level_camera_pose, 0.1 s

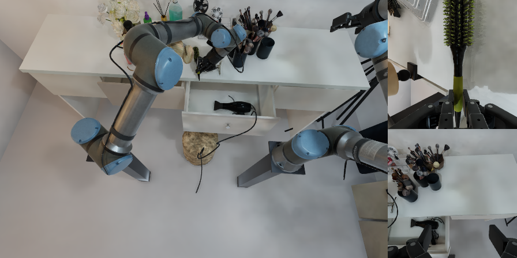R 563 510 620, 2 86 51, 100 2 -8, 88. L 42 899 748, -59 80 -7, 80 60 8, 16. Camera 935, 1 92 39, 100 -2 0
R641627405502586551600502492088 L510725437441580493580560508016

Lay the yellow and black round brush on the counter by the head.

L510726437441580492580560508000
